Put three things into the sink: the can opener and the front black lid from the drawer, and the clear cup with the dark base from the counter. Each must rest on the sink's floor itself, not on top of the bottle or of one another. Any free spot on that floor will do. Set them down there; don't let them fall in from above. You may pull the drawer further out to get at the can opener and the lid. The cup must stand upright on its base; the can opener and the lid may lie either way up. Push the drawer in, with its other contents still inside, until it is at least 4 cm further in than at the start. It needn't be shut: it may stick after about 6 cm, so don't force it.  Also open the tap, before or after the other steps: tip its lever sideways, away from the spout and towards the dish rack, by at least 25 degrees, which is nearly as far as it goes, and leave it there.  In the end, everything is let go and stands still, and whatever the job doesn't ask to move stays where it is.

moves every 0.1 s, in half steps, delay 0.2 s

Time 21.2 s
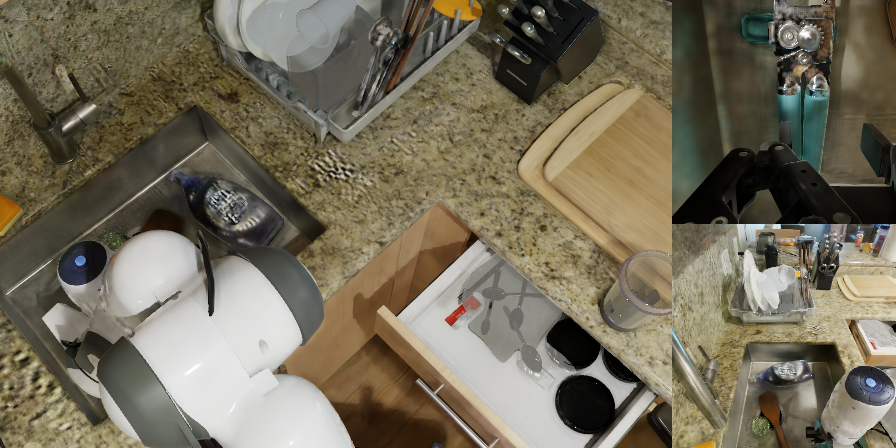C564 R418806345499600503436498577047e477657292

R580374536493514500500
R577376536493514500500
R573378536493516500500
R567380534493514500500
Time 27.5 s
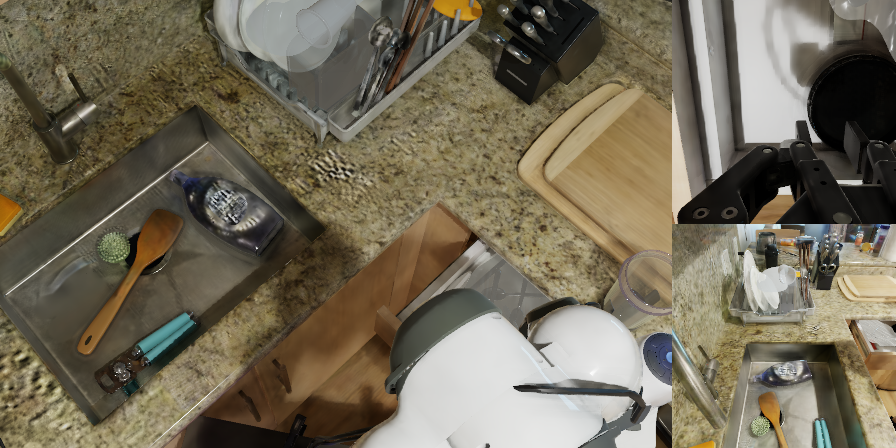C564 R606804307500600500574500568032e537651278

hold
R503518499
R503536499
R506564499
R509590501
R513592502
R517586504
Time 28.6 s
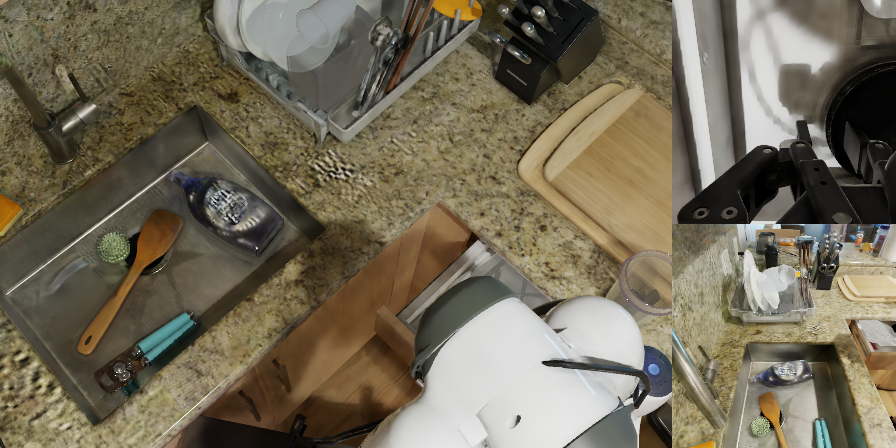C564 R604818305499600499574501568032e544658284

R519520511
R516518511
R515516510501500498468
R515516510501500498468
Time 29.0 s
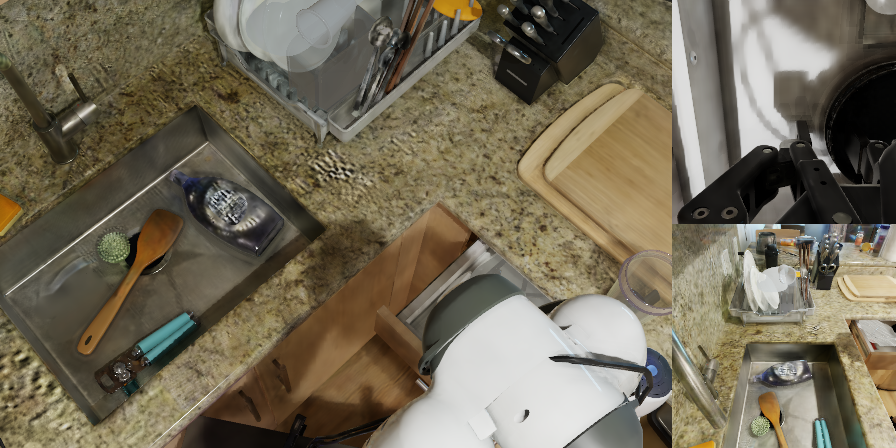C564 R605819305499600499574501568032e546660285

R513516509501500498471
R511514505501500498480
R506508502500500500490
R501508498500500500493
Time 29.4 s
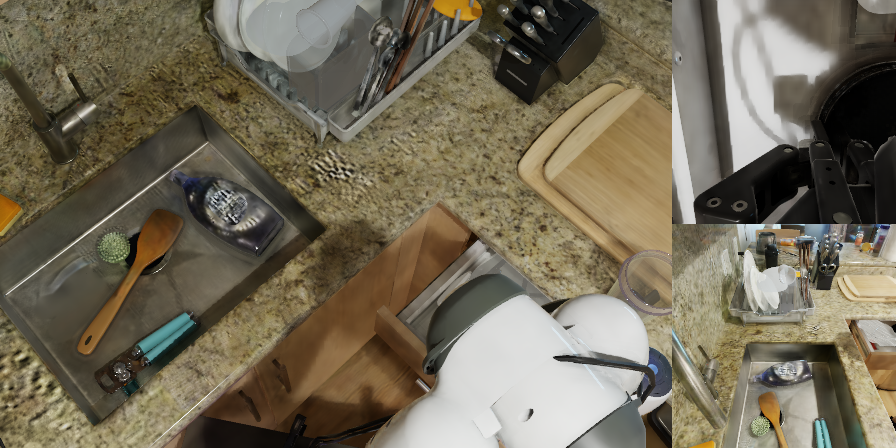C564 R607820307500600500574500568008e547661286

R498508496499500502493
R497508498499500502493
R497508498
R497508498
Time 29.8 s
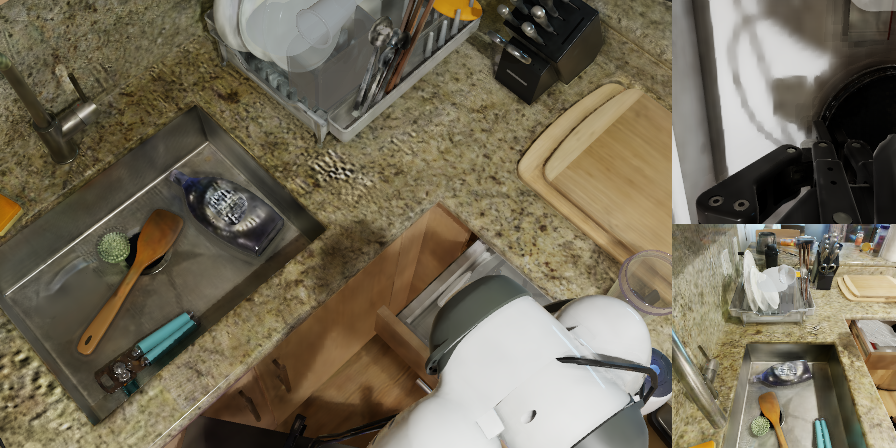C564 R607820307500600501574499568008e546660285

R497508498
R497508498
R493490495
R487472494
R480432494
R471394492
R463354494
R452324496
R450356495
R441360493
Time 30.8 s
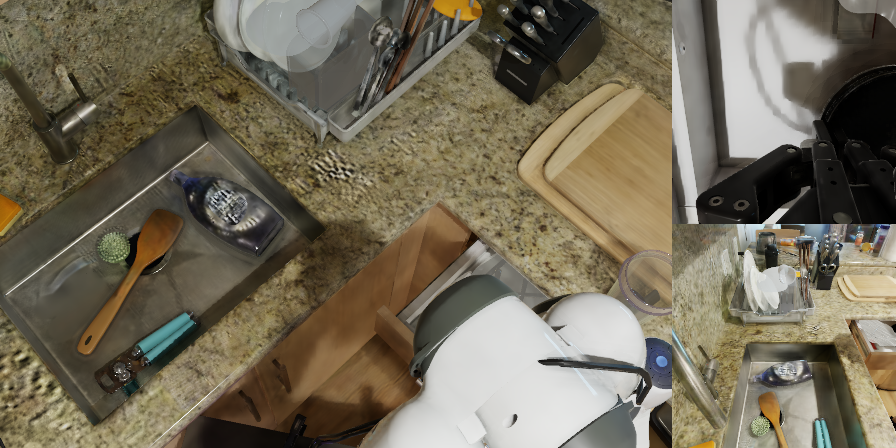C564 R608809308501600499572499569008e540655282

R435368492
R444376493
R444388493
R449422489
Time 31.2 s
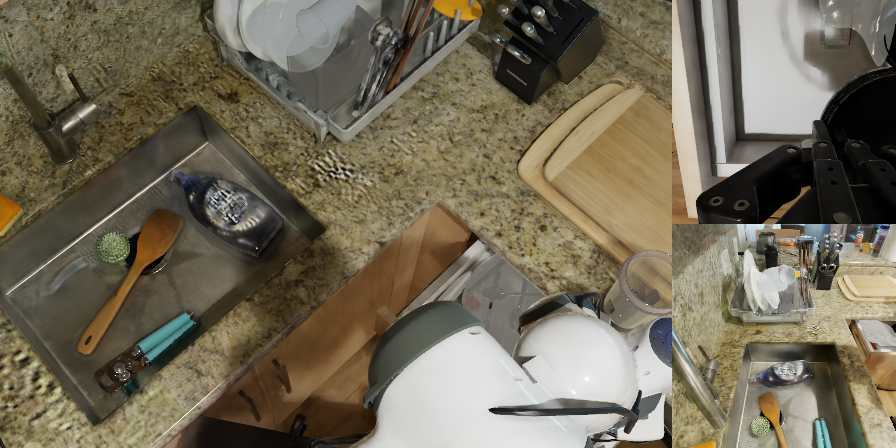C564 R605792309501600500572499569007e530647272

R457452485
R461474483
R466486482
R468488483
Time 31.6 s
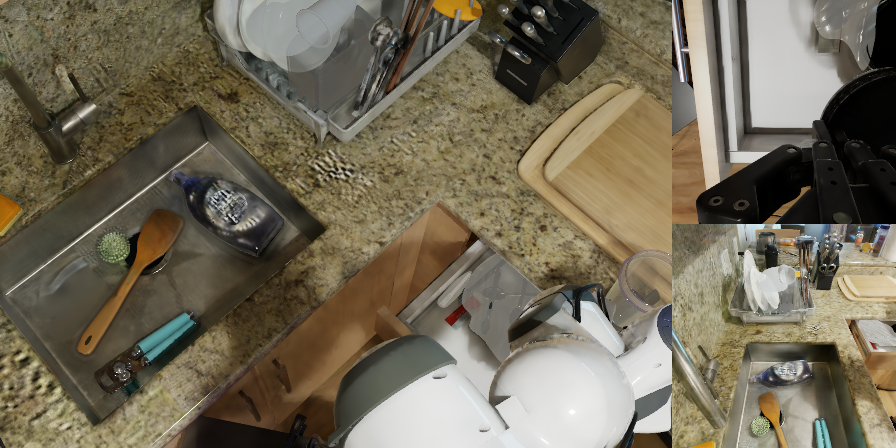C564 R603783310501600502572498569007e524643264

R471486485
R474486489
R482486495
R489490498
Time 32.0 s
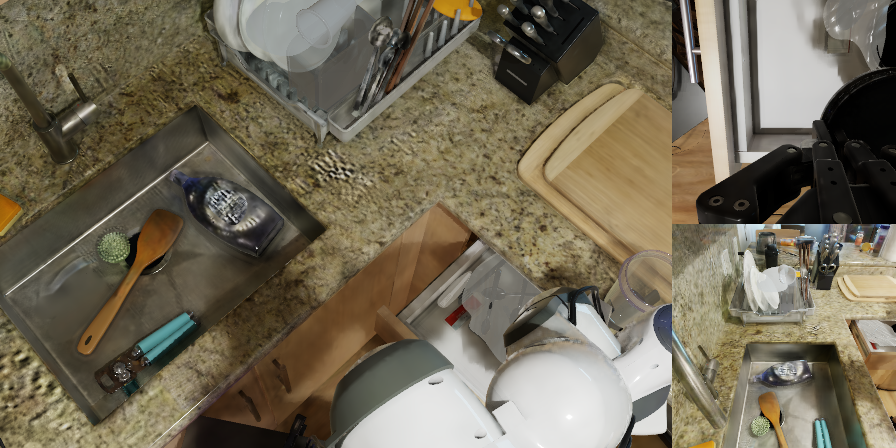C564 R600783308500600500573500568007e522642262

R497494498
hold
R503504499
R504504501
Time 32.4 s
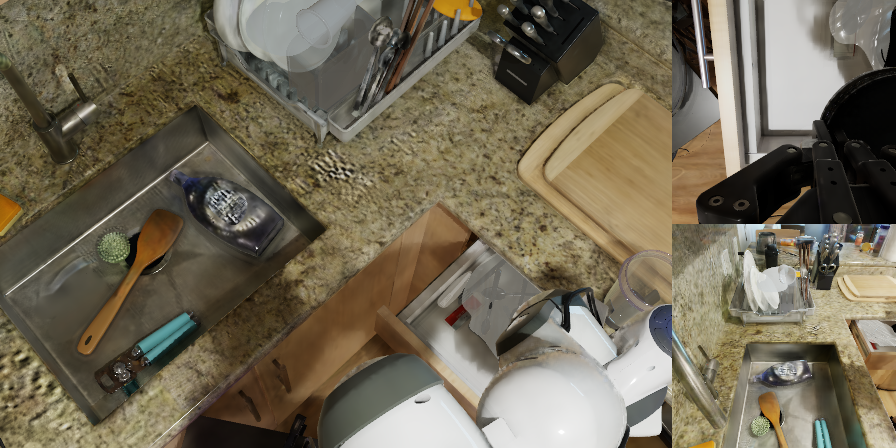C564 R599781308500600500574500568007e521642260

R504504501
R504504501
R504504501
R504504501
R504504501
R506504502
R506504502
R505502503
R507500505
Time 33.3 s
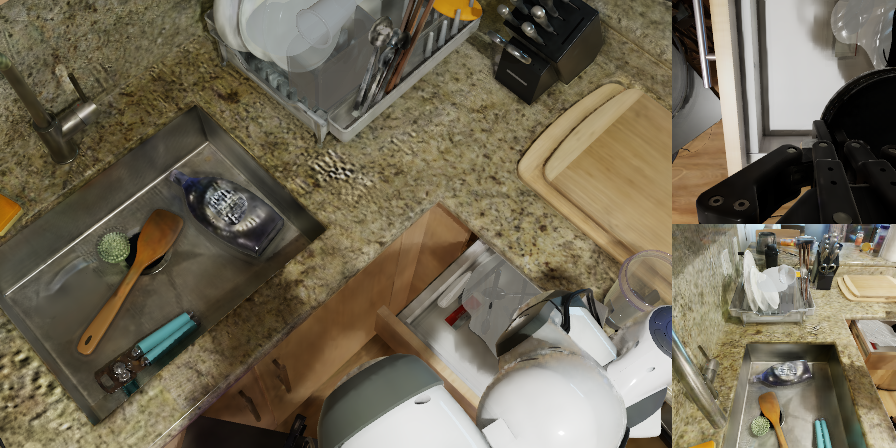C564 R598782307499600500574501568007e521642260

R507498505
R505498503
hold
hold
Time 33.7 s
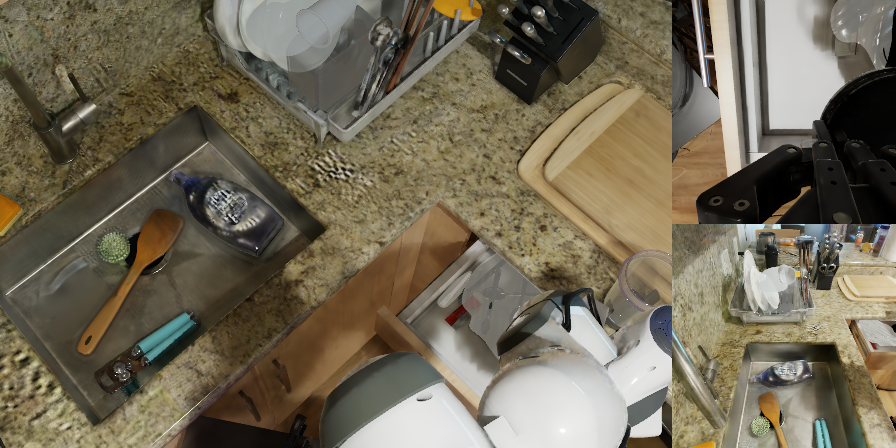C564 R599782308500600500574501567007e521642261

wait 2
R492500522500492500493e498500506
R467498577498476499493e497502522
R422498655498450496493e493506546
R354498737495424497493e483510571
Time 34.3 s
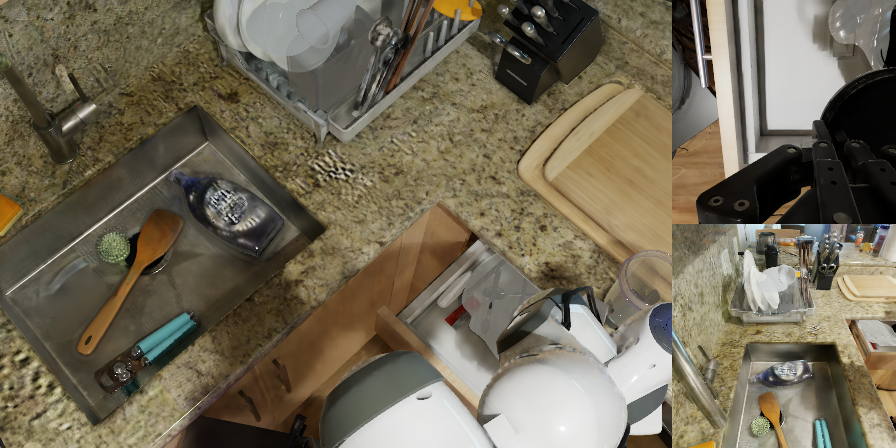C564 R598782310500600500572500569007e521642263

R374502693495436497493e487510561
R311506722494422498493e475514575
R236508731492406497493e459518584
R287504674494424498493e465514565
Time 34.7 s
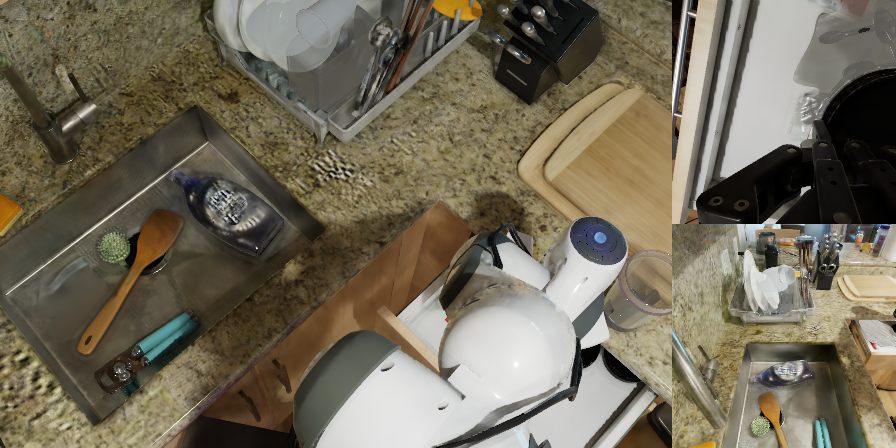C564 R577781343503600500544499590007e517643270

R198504678496410499493e447518570
R300504603496440499493e464514545
R210504599494420501493e443516551
R298502560496444499493e459512535
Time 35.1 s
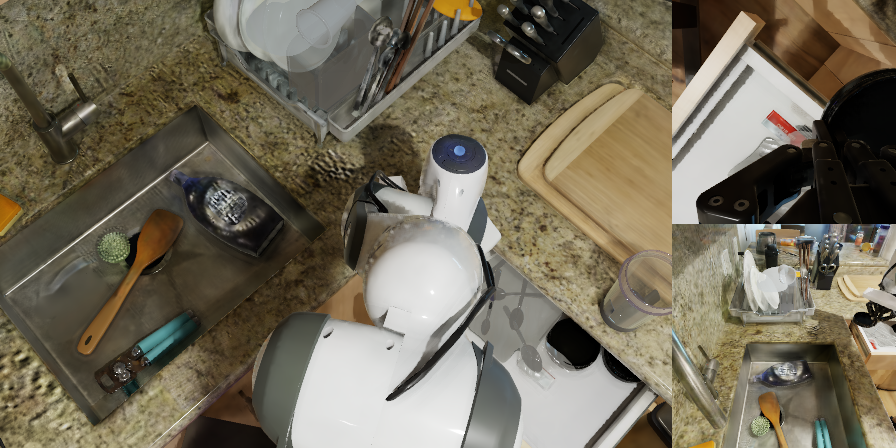C564 R534782372503600501501499600007e511645280

R201500549494424501493e437516539
R290500525496446499493e455512527
R219500503496432502493e439516526
R194498471496428502493e431518523
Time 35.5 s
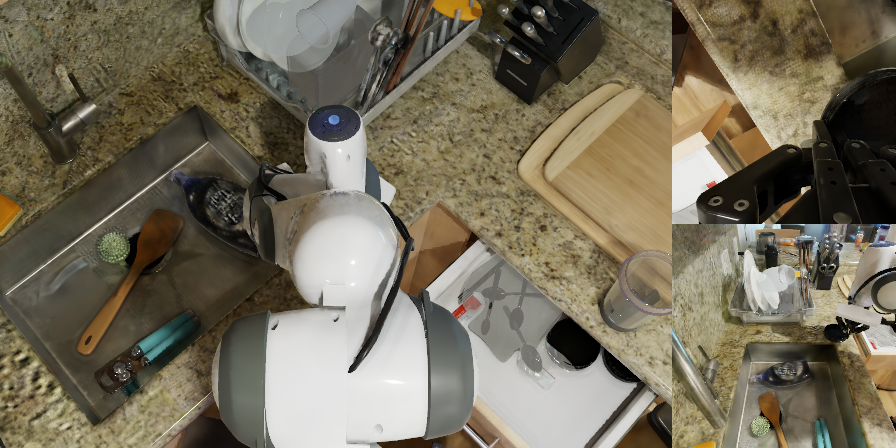C564 R493782381502600501468500595007e502647285

R267498471496444502493e447514517
R286498454496448502493e449512511
R364498464497464501493e465510508
R429498480497476498493e481506506
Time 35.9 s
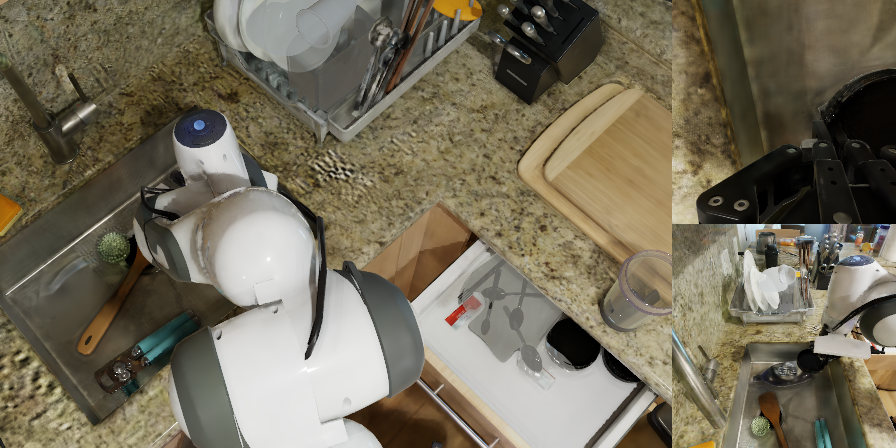C564 R451782376499600501440499580007e494649287

R474498492497486498493
R503498502497494498493
R514496505
R512496504
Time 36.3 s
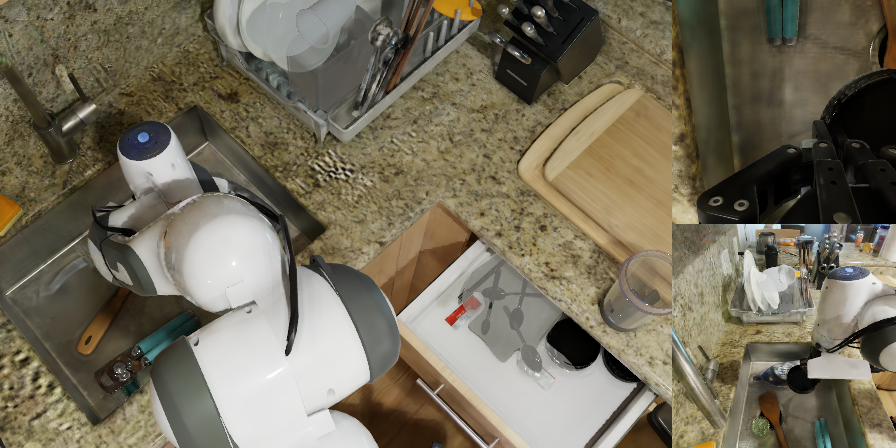C564 R440782373499600501433499575007e490650288

R513496502
R511496502
R507498500
R504498501
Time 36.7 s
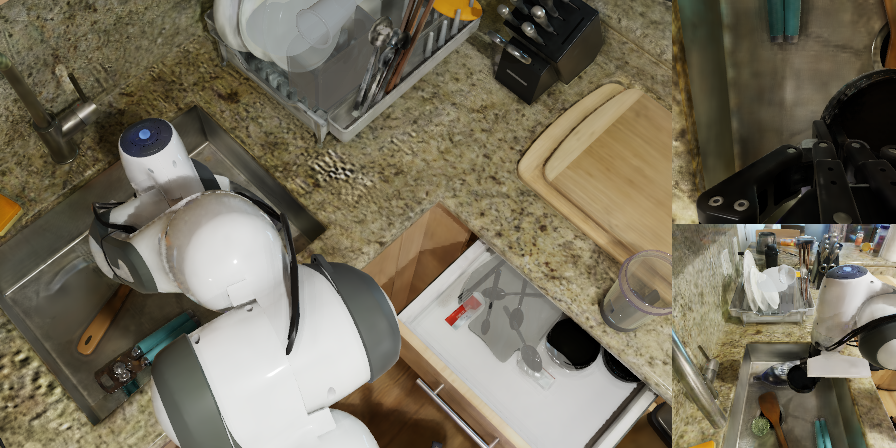C564 R441782373500600500433500574007e490650288

hold
hold
hold
R498518499
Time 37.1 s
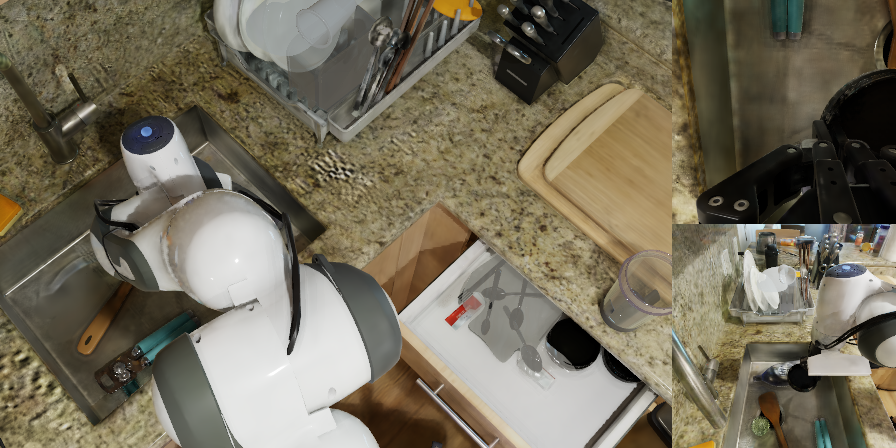C564 R442782373500600499432500573007e490650289

R499536497
R499564497
R500588500
R496590502
R493598503
R492600502506504502493
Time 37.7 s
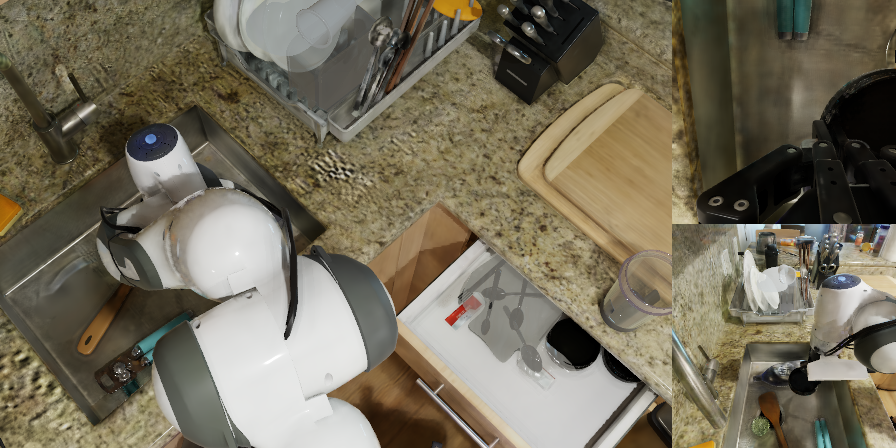C564 R443791373501600498431502572007e489653293

R492598502506504502493
R489600502506506502493
R489602502504506501493
R488598504504506501493
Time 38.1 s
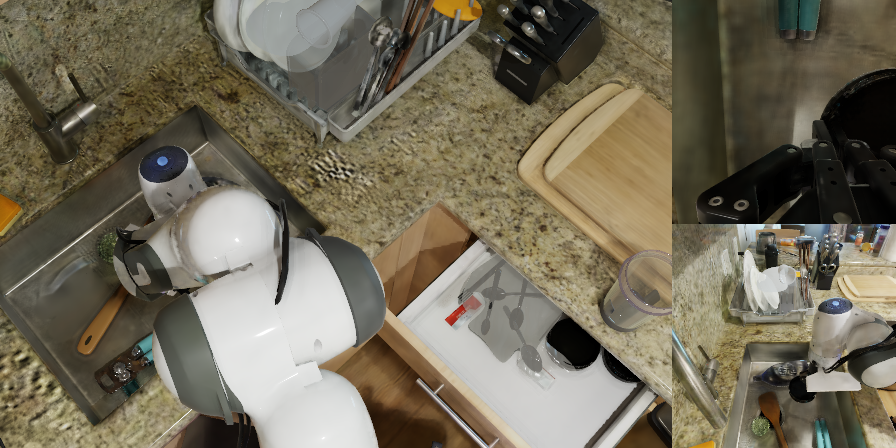C564 R444805372501600498430502572007e487659301

R487596508506506502493
R486594510506506502493
R486576510506506502493
R487560508505506503493
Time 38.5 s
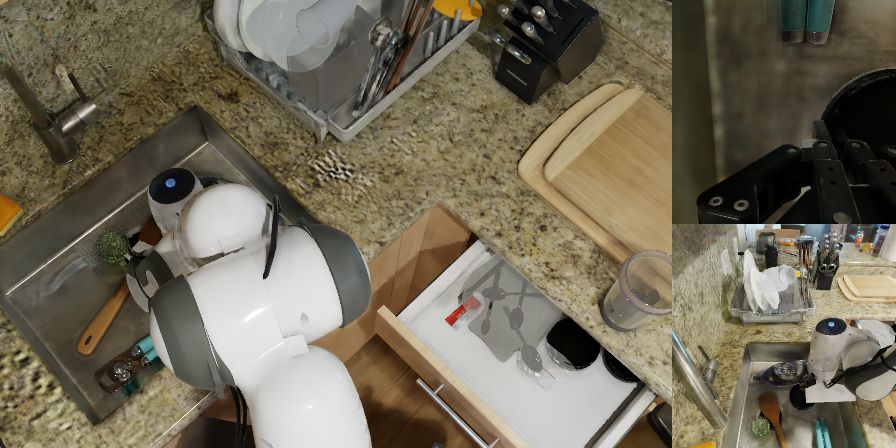C564 R444820371501600497430503571007e484667308

R486544510505506503493
R486534510506506502493
R487522508506506502493
R487514508506506502493
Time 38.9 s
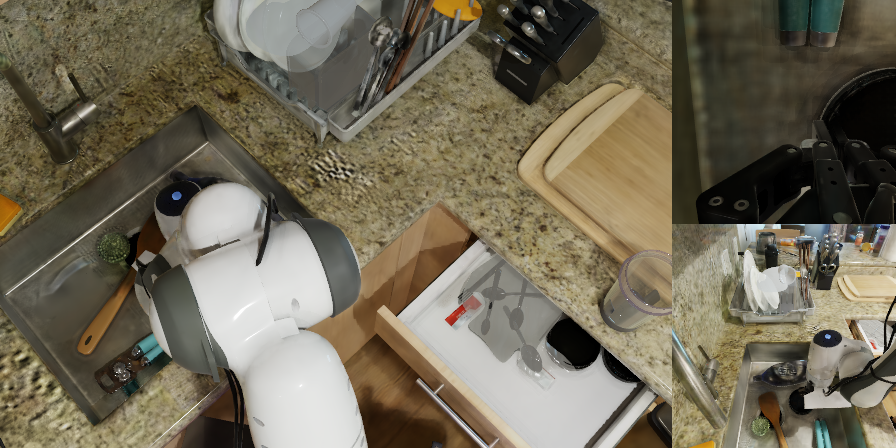C564 R444827372501600497430503571007e483672312

R488508504506506502493
R491508503506506502493
R491508503506506502523
R491508503506506502523
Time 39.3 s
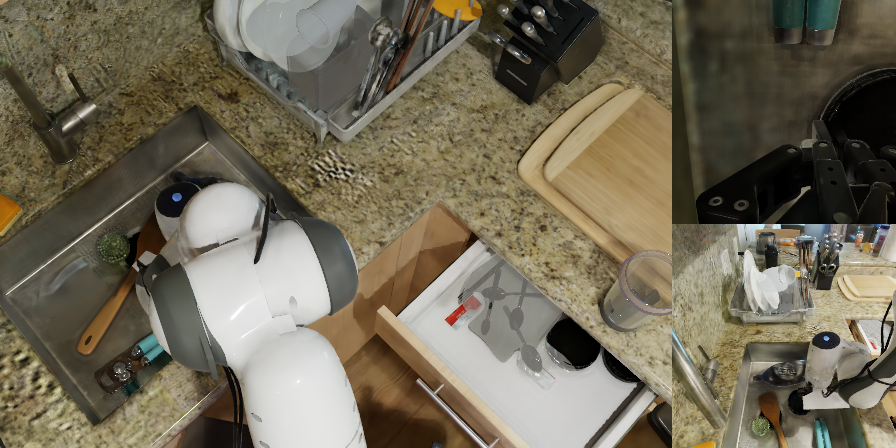C564 R444828372501600498430502571007e482673313

R491506499503506502523
R494502498502504501513
R498498499502502501505
hold
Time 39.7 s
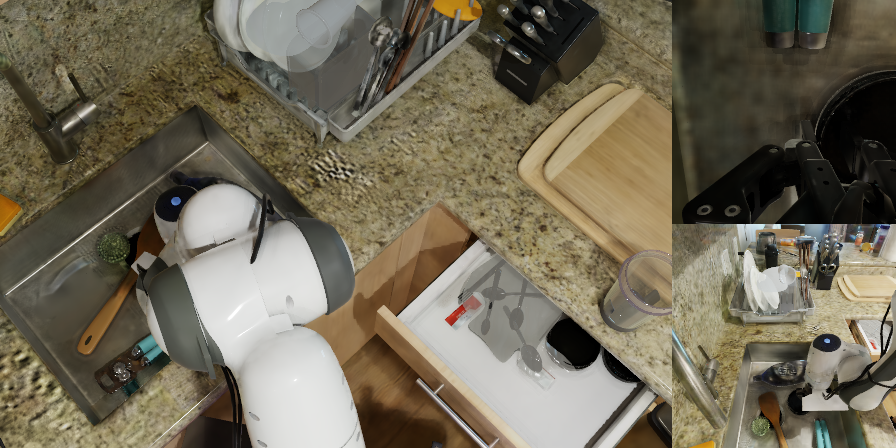C564 R442829373500600499432501573031e481674313

R503496499
R502498497
R502498497
R502498497
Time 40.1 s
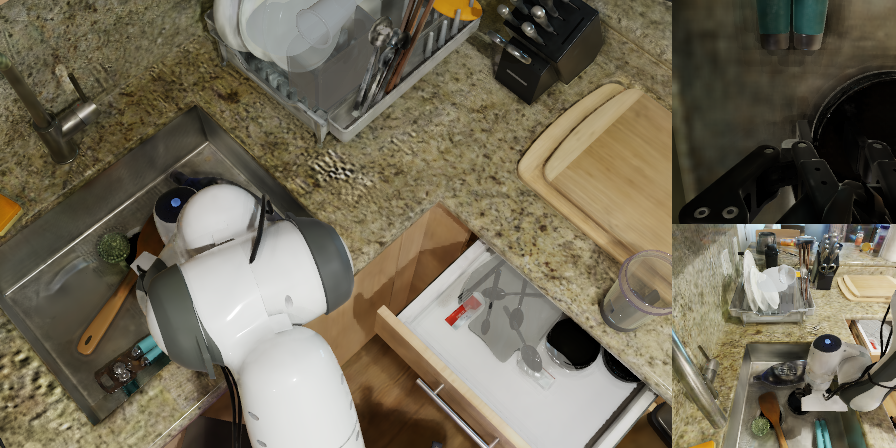C564 R442829373500600500432500573031e481673312

R502498497
R502498497
R502476497
R502454497
R502410497
R505372493
R510340485496486499506
R519322476494472498505
R523320470494458498500
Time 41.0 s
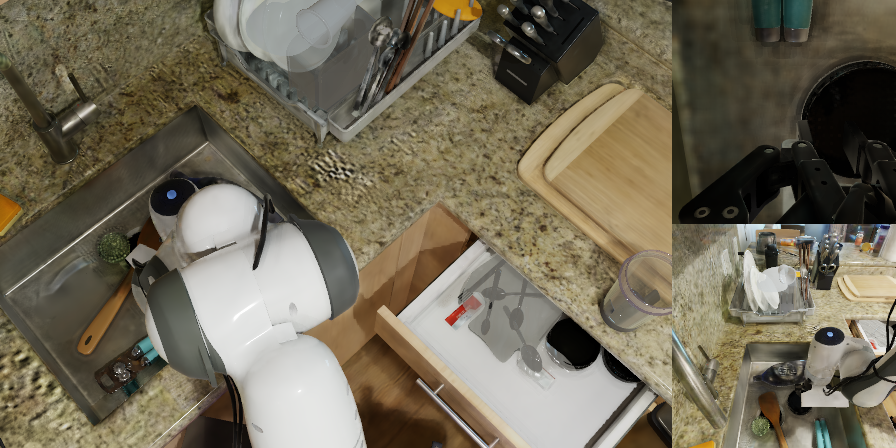C564 R441817375500600503431498573032e484666307

R528326466493452500500
R527358465493456500500
R522386464493462500500
R514432469492474502500
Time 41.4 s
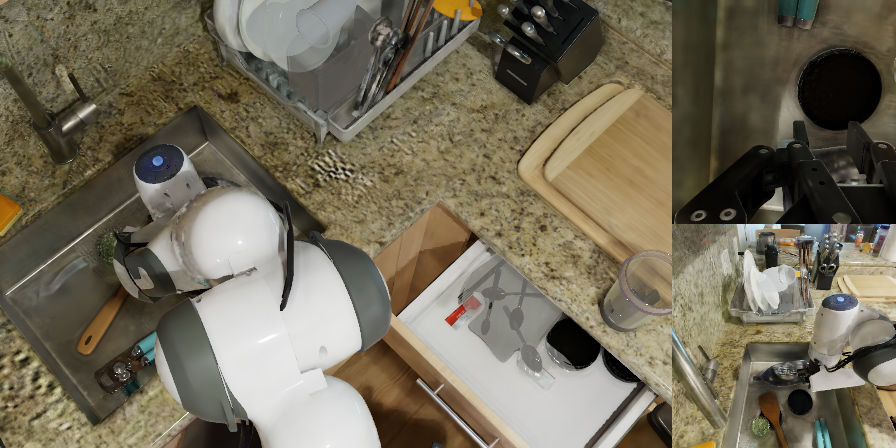C564 R444792375501600503419499558036e490654295

R507464473493484503500
R501486477492490504500
R501496481492494504500
R499496484492496504500
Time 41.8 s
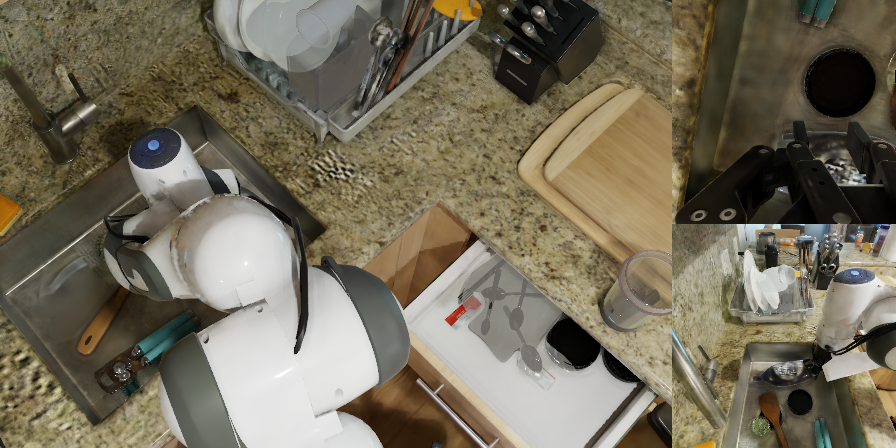C564 R446784373502600503414500551036e492649288

R496494488493496503500
R497492491493496503500
R497492493
R498492499
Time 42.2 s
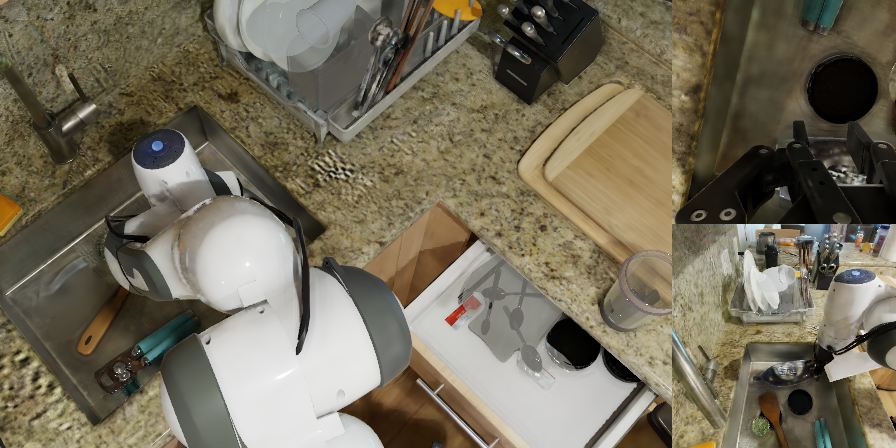C564 R446784371500600501413500550036e493649287

R499494502
hold
hold
R499502504
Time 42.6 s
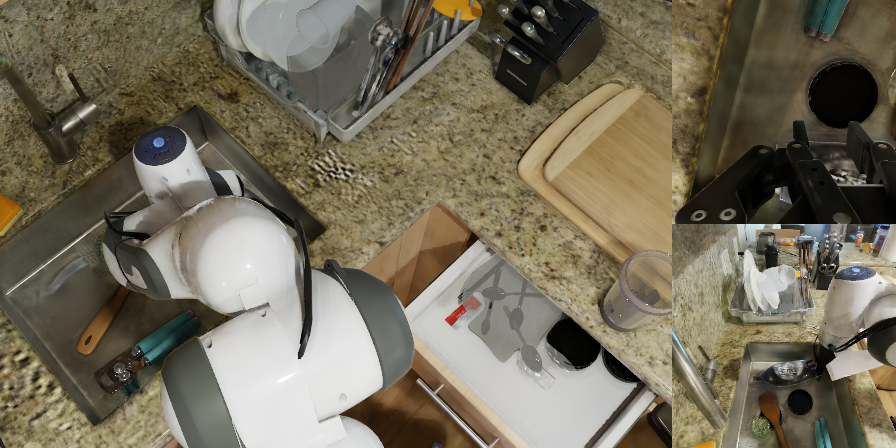C564 R446783370500600500413500549036e493649287

R499502504
R499502504
R499502504
R498504503
R499504502
R499504502
R499504502
R522504503501502498500e504498498
R581504505502506497500e517490485
R671502499502510494500e535480463
R766500477501516491500e553466434
R722494471503512492500e544468433
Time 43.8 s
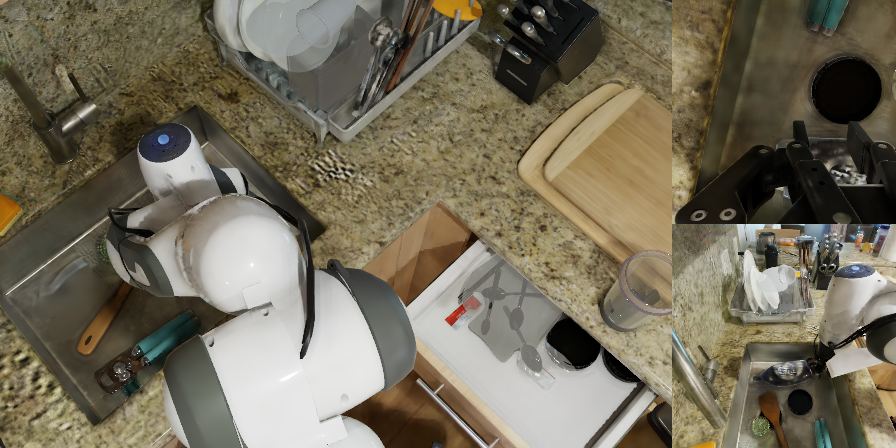C564 R453784372501600499414501551036e495648286

R755488433505516493500e547460404
R768486386507518497500e542456376
R703488397508514498500e527464390
R718490357508518498500e522466369
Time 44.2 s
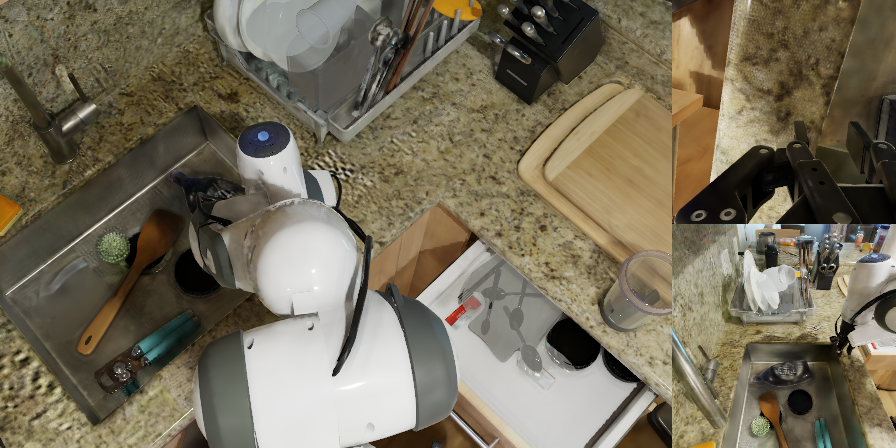C564 R493785368505600495419506558036e502645280

R702494324509520501500e511470357
R640496356509514501500e503478380
R627500337511516505500e495482373
R594504339513516506500e485488373
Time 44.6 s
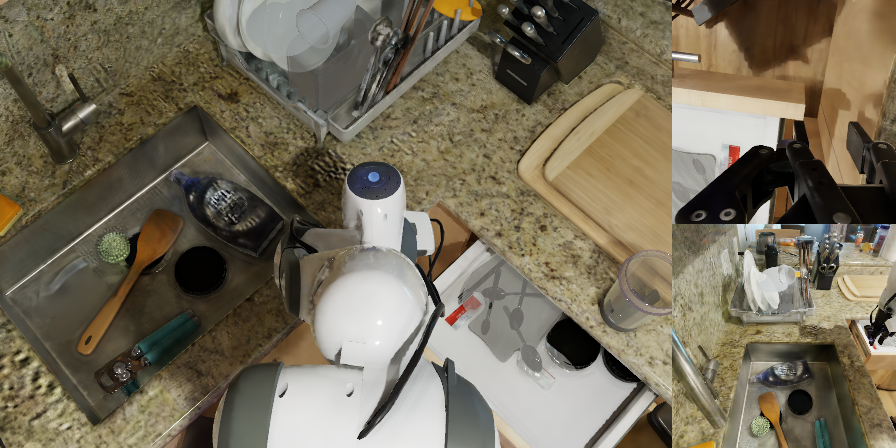C564 R527785347504600494426507567036e507641267

R574508344513516506500e479494379
R548506375514512505500e478496398
R516500424512506501500e479498425
R497496466511500498500
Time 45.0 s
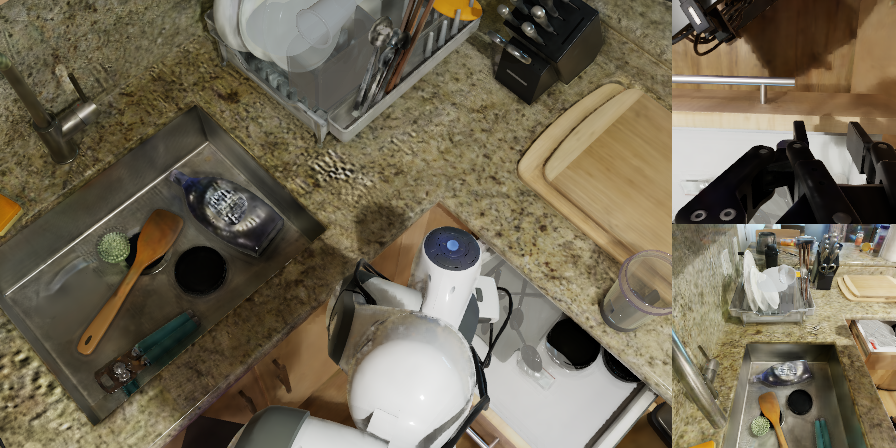C564 R541787326499600495432503573036e507640255

R491496489509498497500
R492498497509498497500
R494500498509498497500
R494500498508498498500
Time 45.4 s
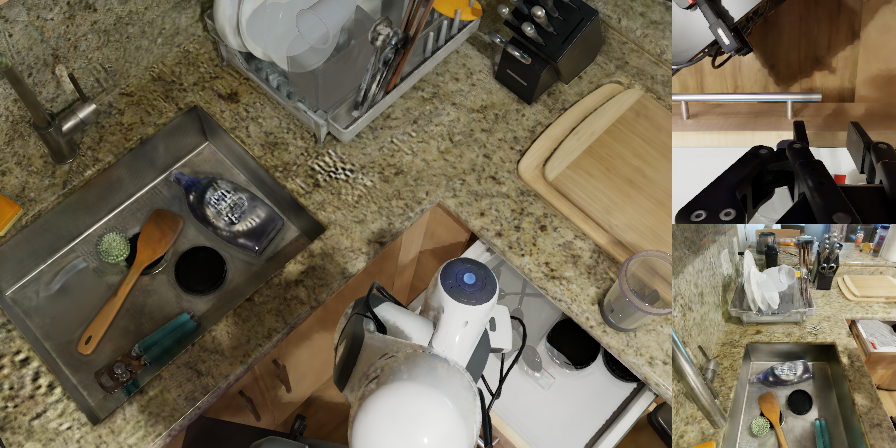C564 R541787322499600496433502574036e505640249

R495500497507498497500
R495498497
hold
hold
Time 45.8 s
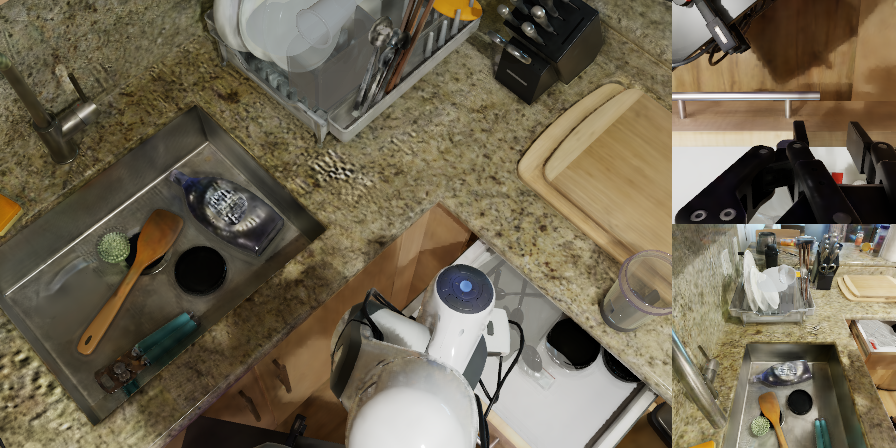C564 R541787322500600499432500573036e505640248

hold
hold
hold
hold
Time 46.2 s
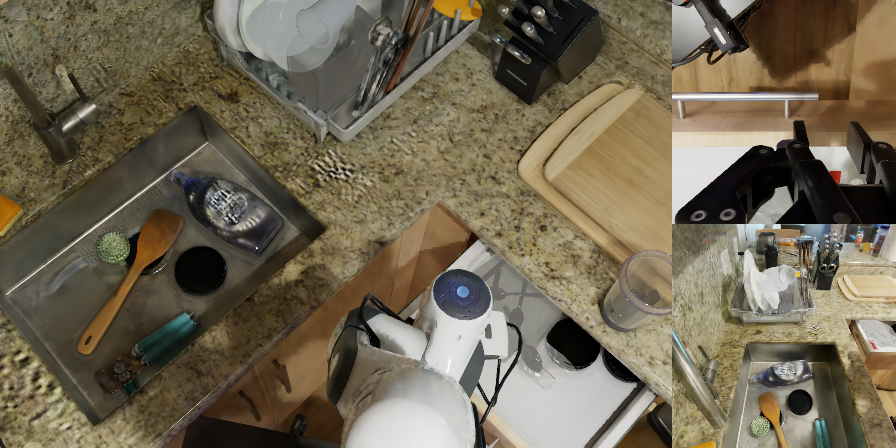C564 R540786321500600501432500573036e504640246

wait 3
R502522501
R502544501
R502572501
R501596498
R501600498
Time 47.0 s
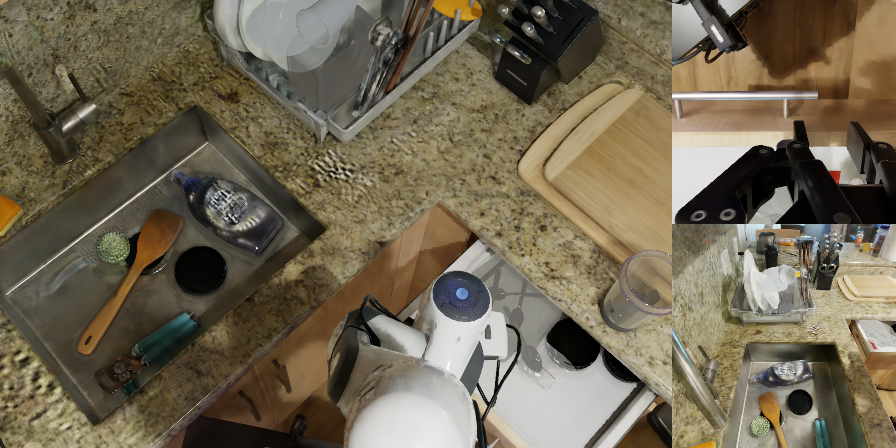C564 R541789322501600502432499573036e506640251

R503598499
R507592505
R514568515
R520548524
